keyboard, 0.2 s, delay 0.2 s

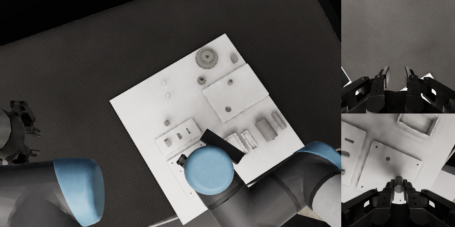R 75 777 6, 5 100 -3, 82 -6 -57, 15. L -273 608 69, 0 100 0, 6 0 100, 28. Camera 833, 0 98 21, 100 0 0

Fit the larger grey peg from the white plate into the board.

R> x15 L> x1
